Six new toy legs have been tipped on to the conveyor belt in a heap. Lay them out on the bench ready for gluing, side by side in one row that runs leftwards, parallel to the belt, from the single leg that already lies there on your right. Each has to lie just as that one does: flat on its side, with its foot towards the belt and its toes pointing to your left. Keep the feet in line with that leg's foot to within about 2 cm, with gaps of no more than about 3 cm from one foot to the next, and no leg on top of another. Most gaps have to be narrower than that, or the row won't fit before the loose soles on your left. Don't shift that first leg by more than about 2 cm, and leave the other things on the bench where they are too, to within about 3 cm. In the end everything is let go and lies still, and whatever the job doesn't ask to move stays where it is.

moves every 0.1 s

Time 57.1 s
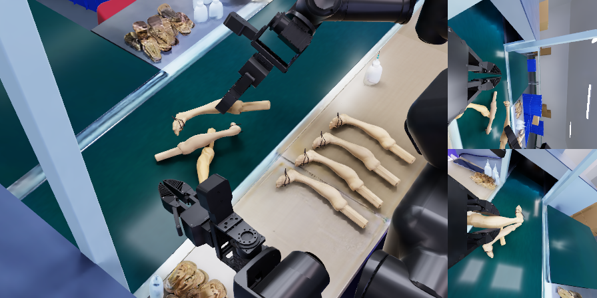C550 R493722461437575478524545586032e611669478 L465706394434522572574503567005e548742308

R522499475500505497490e522513505
R526499469499505498490
R518499477499503499490
R519502477499503498490
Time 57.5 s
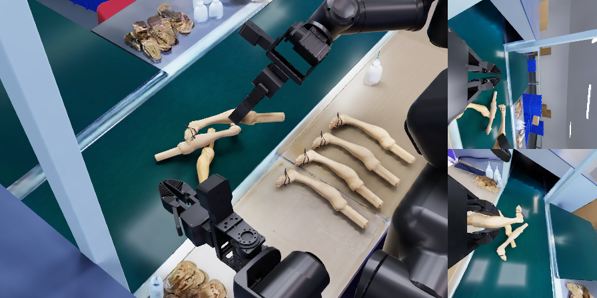C550 R501721452438577483531544584032e619672480 L465706394434522572574503567005e548742308

R523503475500505497490
R527504469500505497490
R519503477499503498490
R519504477499503498490
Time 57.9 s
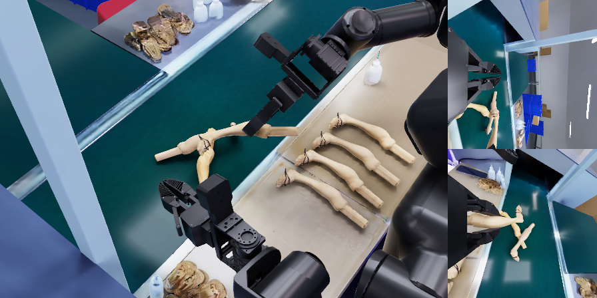C550 R509722443439578486537543582032e624674480 L465706394434522572574503567005e548742308

R523506476500506498490
R527508468499505497490
R520507477499503498490e507512499
R520508478500503498490e506514498
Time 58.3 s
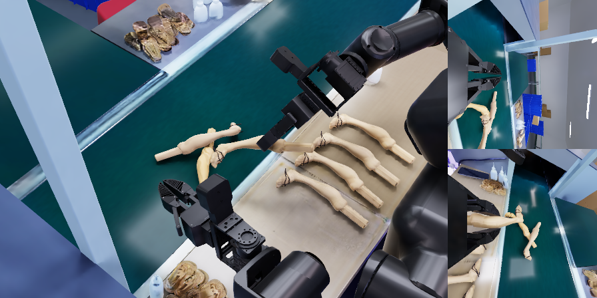C550 R517724434440580492546542579032e628678480 L465706394434522572574503567005e548742308

R522509477500506498490
R526511470500505498490
R520510479500503498490
R520513478499503498490
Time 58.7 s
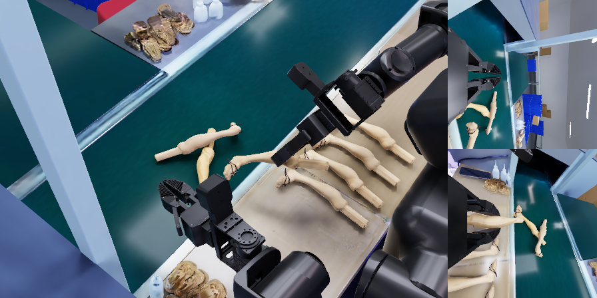C550 R525727426441581497552541575032e629683479 L465706394434522572574503567005e548742308

R521515478500505498490
R527519469500505497490
R519513478499503498490
R519516477499502497490
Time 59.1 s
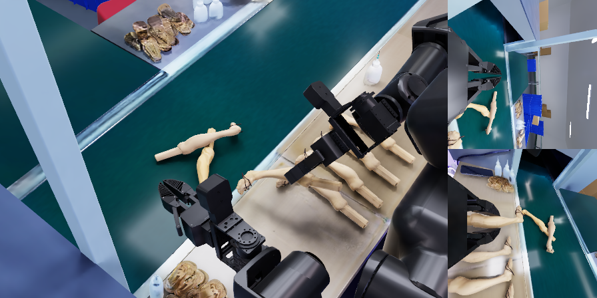C550 R532732418442582502558539571032e627689477 L465706394434522572574503567005e548742308

R519520480500506498490
R525526471499505497490
R519519480499503497490
R516522483499503498490
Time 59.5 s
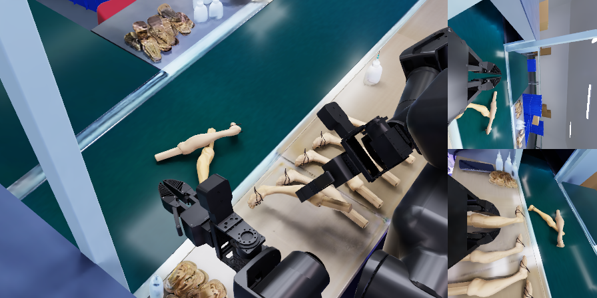C550 R538739411443582507564539567032e624699473 L465706394434522572574503567005e548742308

R514528486500506499490
R519538481499506496490
R513525488499503497490
R507523494500502498490
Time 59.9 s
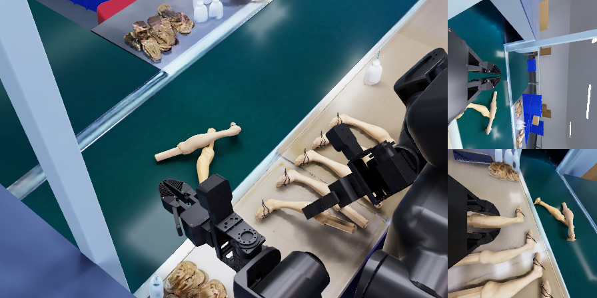C550 R542749406445583510568538562032e623708468 L465706394434522572574503567005e548742308

R502526499e502508495
R505528498e502505497
R506522501500501497490
R506514501500501497515
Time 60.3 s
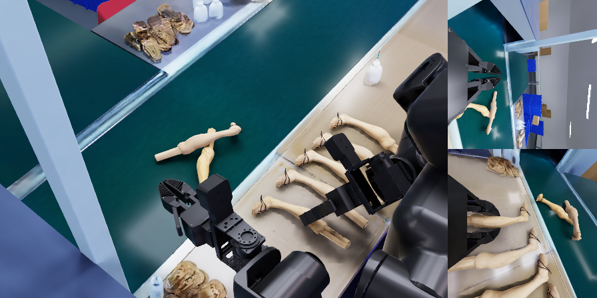C550 R542756406444582511569539561031e624710467 L465706394434522572574503567005e548742308

R506509501500501497516
R505506500500500498514
R503503499500500498506
R503503499
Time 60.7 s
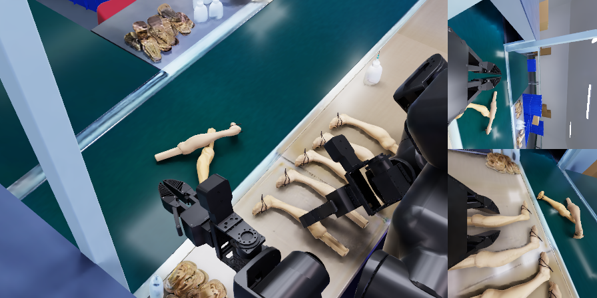C550 R542757406445583511570537561045e624710467 L465706394434522572574503567005e548742308

R503503499
R502502500
R502502500
R503485503
R505468507
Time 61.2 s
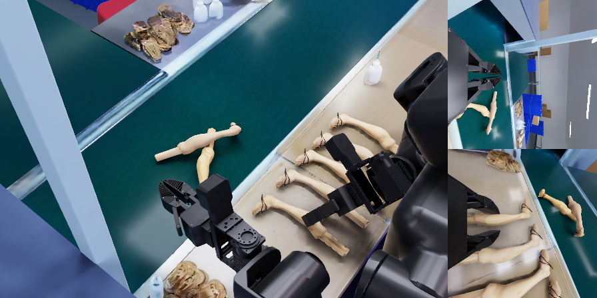C550 R544754407448584512571536561045e623708468 L465706394434522572574503567005e548742308

R499452508500500502518
R496449507500500502518
R495467504500499502514
R497487502502498502505
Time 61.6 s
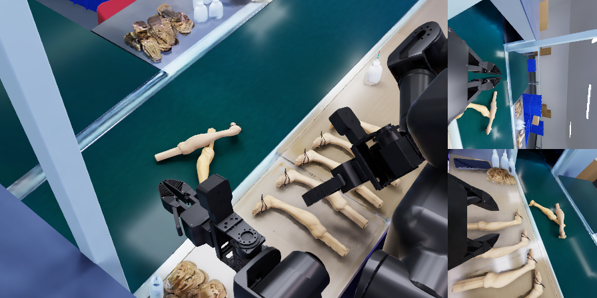C550 R543740409446584511570537561062e615694474 L465706394434522572574503567005e548742308

hold
hold
hold
hold
hold
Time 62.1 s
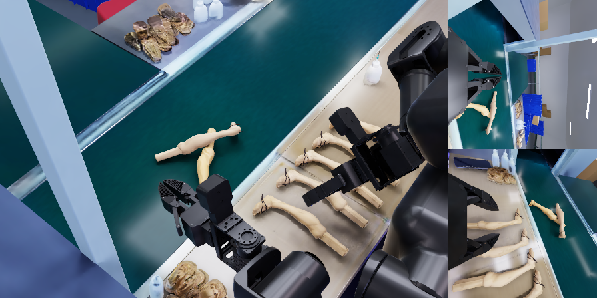C550 R543740409446583511570537561062e615693474 L465706394434522572574503567005e548742308

hold
hold
hold
R495511500503496494480
R490523500506491488480
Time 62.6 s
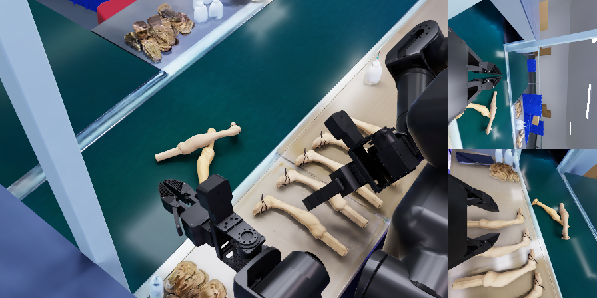C550 R543743408451587511569530566053e612692474 L465706394434522572574503567005e548742308

R484526504507490487484
R483526506506490487494
R484525506504492490500e477480498
R485525507503494493500e478482497
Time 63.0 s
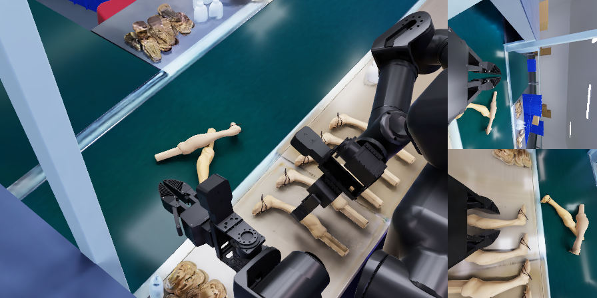C550 R538754409465593511562515577043e604686473 L465706394434522572574503567005e548742308

R491521506503497496500
R494517505
R497509502500501500460
R499504501500501500460e497496500
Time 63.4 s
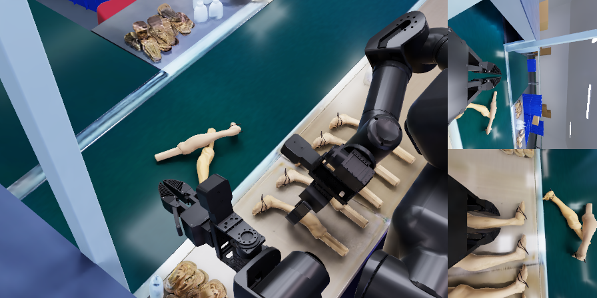C550 R535759411467593513562512578030e601685473 L465706394434522572574503567005e548742308

R499501500500500500468e497495500
R501501500500500499474
R501501500499500499475
R501501500499501500474
